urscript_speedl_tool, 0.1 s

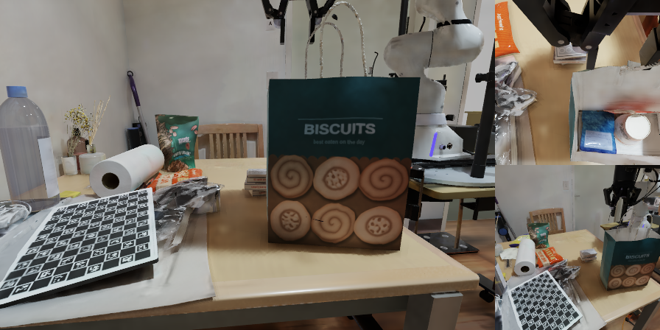R 86 -115 505, 0 100 0, 99 0 -10, 45. Camera 230, 0 21 98, 100 1 0

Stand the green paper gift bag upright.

speedl(in_tool([0.000, 0.000, 0.000, 0.00, 0.00, 0.00]), a=5)
rq_move(128)
